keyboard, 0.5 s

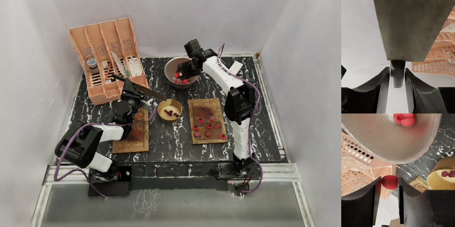R 45 799 674, -24 87 43, 32 49 -81, 26. L -206 742 575, 12 -4 99, -31 95 8, 22. Camera 971, -1 88 48, 100 1 0

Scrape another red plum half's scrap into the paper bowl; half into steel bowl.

R> d2 f23 w23 i1 x2 L> x22
